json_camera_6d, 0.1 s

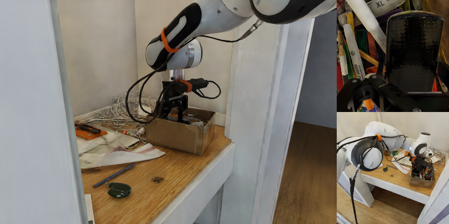R 18 42 886, 2 95 32, -74 22 -64, 78. Camera 413, 0 -94 -33
{"arm": {"position": [0.018, 0.042, 0.886], "rotation": [0.674, 0.223, -0.704, -0.739, 0.224, -0.636], "gripper": 0.078}}

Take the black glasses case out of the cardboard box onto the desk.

{"arm": {"position": [0.018, 0.044, 0.887], "rotation": [0.685, 0.239, -0.688, -0.729, 0.225, -0.647], "gripper": 0.078}}
